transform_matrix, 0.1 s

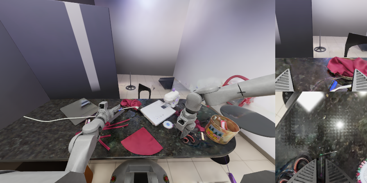R 254 -288 28, 0 0 -100, 80 60 0, 14. L 457 243 137, 95 -1 -30, -1 -100 1, 119. Base. Camera -115 25 614, 86 0 -50, 0 -100 0
right matrix: -0.598 0.802 -0.003 0.254 0.802 0.597 -0.003 -0.288 0.000 -0.004 -1.000 0.028; gripper: 0.014
left matrix: 0.299 -0.008 0.954 0.457 0.003 -1.000 -0.009 0.243 0.954 0.006 -0.299 0.137; gripper: 0.119
base: 0.000 0.000 0.000

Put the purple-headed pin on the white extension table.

right matrix: -0.598 0.802 -0.002 0.254 0.802 0.598 -0.003 -0.288 -0.001 -0.003 -1.000 0.022; gripper: 0.015
left matrix: 0.301 -0.008 0.954 0.457 0.003 -1.000 -0.009 0.243 0.954 0.006 -0.301 0.137
